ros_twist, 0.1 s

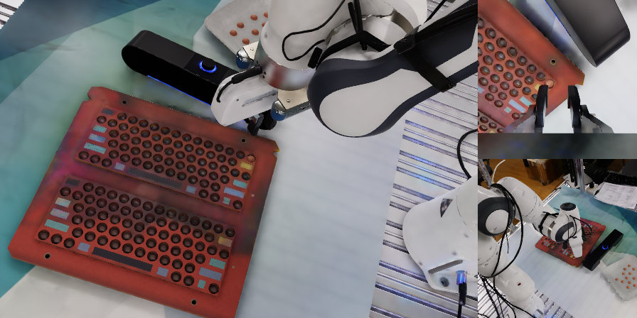R 375 -31 95, -1 0 -100, -67 -74 0, 24. Camera 385 415 733, 1 -50 -87, -93 -31 18

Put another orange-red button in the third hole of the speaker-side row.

twist: {linear: {x: 0.011, y: -0.151, z: 0.011}, angular: {x: 0.02, y: -0.02, z: 0.07}}
gripper: {position: 0.023}
